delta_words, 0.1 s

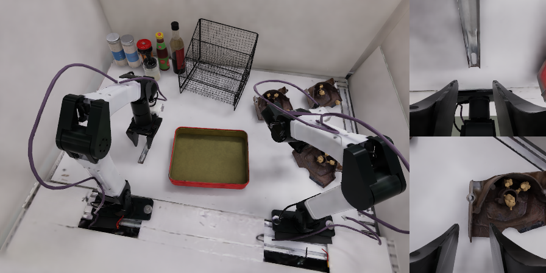R 365 723 408, 80 52 30, 43 -15 -89, 41. L -213 759 413, -3 99 -14, 97 0 -25, 45. Camera 826, 1 86 50, 100 -2 0

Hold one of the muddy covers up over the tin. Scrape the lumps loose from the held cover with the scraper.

R right 13 near 2 tipaway 2 cw 2 tipright 5 close 1 L right 0 close 1
